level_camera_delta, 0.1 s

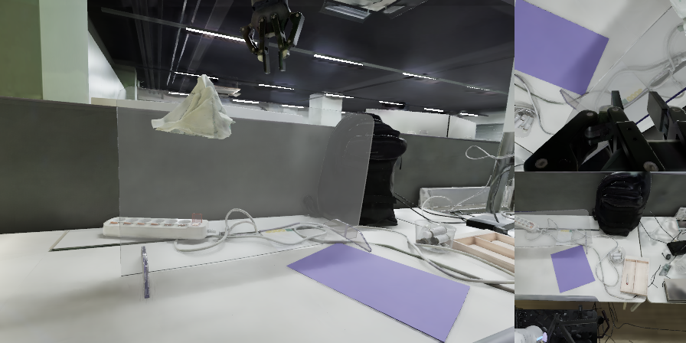R 28 -172 568, 15 98 11, -91 9 41, 32. Camera 297, 1 10 99, 100 -5 0

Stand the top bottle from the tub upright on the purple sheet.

R541511497501504503501
